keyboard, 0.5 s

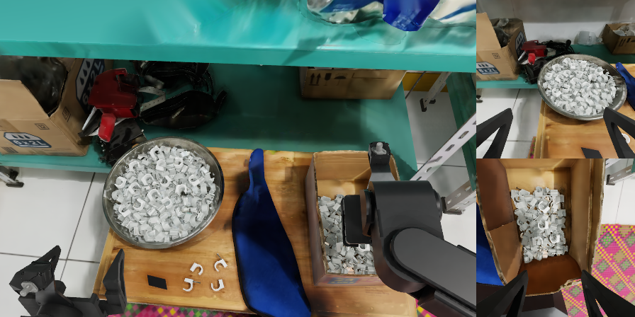R 194 537 154, 17 97 14, 98 -16 -7, 58. L -251 545 117, 5 38 93, 100 1 -6, 99. Camera 711, -3 89 46, 100 3 0

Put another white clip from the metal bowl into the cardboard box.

R> a1 f1 s1 e1
